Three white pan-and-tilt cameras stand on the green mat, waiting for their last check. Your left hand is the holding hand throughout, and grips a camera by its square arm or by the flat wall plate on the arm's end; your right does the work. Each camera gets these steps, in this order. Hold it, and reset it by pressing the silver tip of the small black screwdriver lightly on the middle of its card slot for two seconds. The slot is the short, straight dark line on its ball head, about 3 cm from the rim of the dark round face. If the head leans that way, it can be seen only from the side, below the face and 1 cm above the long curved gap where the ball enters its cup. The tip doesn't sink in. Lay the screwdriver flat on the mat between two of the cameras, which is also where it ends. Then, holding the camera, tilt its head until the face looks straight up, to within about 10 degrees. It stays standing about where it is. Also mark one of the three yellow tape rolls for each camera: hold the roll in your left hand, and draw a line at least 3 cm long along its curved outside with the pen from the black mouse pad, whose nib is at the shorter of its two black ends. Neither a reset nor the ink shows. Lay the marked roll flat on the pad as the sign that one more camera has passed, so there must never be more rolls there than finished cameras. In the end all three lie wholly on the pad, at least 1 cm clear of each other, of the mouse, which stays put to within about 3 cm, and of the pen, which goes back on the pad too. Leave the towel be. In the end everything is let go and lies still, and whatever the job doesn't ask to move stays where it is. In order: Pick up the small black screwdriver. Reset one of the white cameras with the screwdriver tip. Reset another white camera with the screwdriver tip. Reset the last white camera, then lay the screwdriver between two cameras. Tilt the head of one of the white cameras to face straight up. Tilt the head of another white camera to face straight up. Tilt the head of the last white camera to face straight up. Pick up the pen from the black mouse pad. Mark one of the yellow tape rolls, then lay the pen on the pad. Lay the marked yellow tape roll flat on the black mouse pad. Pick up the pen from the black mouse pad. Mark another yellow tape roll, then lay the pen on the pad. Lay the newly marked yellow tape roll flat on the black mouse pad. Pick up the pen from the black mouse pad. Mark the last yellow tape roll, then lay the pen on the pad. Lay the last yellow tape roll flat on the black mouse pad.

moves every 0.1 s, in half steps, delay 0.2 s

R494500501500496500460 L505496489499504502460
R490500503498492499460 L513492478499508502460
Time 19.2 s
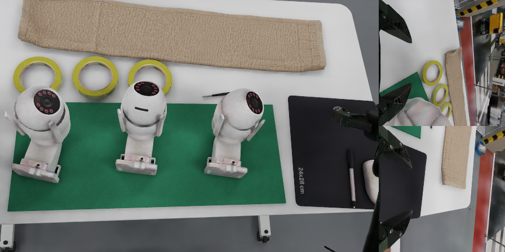C568 R625698341501576564599493508096e589648228 L418699332535561571592490463096e426658208

R482502502497484498460 L524488459498514503460
R475504504495478497460 L533486443497518505460e455486446
R482504502495482497462 L525488451497516505473e453484452
R480504503497482498471 L525490447495516507483
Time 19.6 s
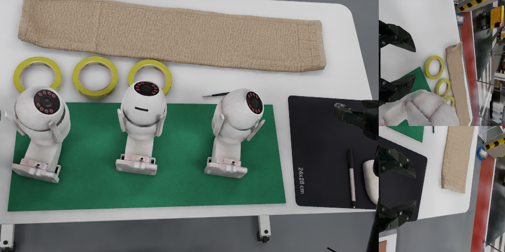C568 R622698342495577563598492518051e591647227 L422696325540562567589491455051e423657203

R475504504498478496484 L534484441497518505493
R473506503496476495494 L538482436497522505500
R482506502495484497500 L524490456498514503500e473484466
R482504502497484498500 L526490457498514503500e473482469
